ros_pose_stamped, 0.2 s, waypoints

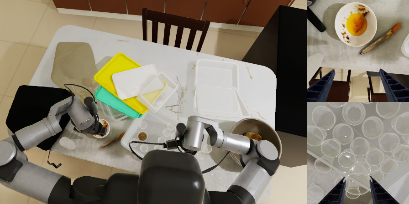R 278 -140 118, 0 0 -100, 97 25 0, 41. L 281 316 152, 0 0 -100, -1 -100 0, 77. Camera 38 22 1218, 38 2 -92, 10 -99 2
right_pose: {position: {x: 0.2777, y: -0.1395, z: 0.1182}, orientation: {x: -0.614, y: -0.790, z: 0.000, w: 0.002}}
right_gripper: {position: 0.0406}
left_pose: {position: {x: 0.2807, y: 0.3155, z: 0.1522}, orientation: {x: -1.000, y: 0.004, z: -0.002, w: 0.002}}
left_gripper: {position: 0.0774}

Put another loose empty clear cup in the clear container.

right_pose: {position: {x: 0.2848, y: -0.0774, z: 0.1186}, orientation: {x: -0.613, y: -0.790, z: 0.000, w: 0.000}}
right_gripper: {position: 0.0385}
left_pose: {position: {x: 0.2804, y: 0.3158, z: 0.1525}, orientation: {x: -1.000, y: 0.003, z: -0.002, w: 0.002}}
left_gripper: {position: 0.0801}
